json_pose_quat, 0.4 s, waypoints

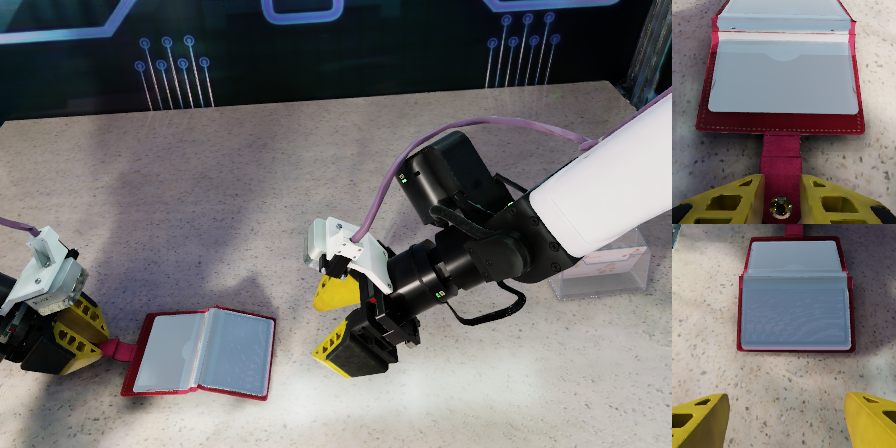R 221 0 58, 3 81 -58, 100 -4 -1, 60. L 244 240 30, -5 -74 -67, -100 6 0, 20. Camera -125 -4 495, 75 -3 -66, -7 -100 -4
{"right": {"position": [0.221, 0.000, 0.058], "rotation": [0.320, -0.642, -0.615, -0.328], "gripper": 0.060}, "left": {"position": [0.244, 0.240, 0.030], "rotation": [0.298, 0.626, -0.665, 0.279], "gripper": 0.020}}

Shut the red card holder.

{"right": {"gripper": 0.061}, "left": {"position": [0.240, 0.219, 0.040], "rotation": [0.322, 0.618, -0.653, 0.297], "gripper": 0.014}}
